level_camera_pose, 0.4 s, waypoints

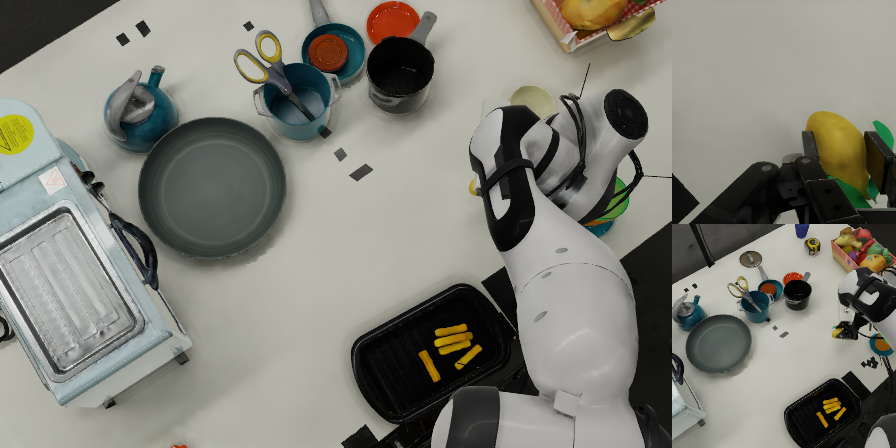R 244 1195 358, -30 95 3, 15 1 99, 34. Camera 1281, 0 97 23, 100 0 0
R561799340470595503515501599034

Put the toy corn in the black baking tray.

R542795298473595487463502593000
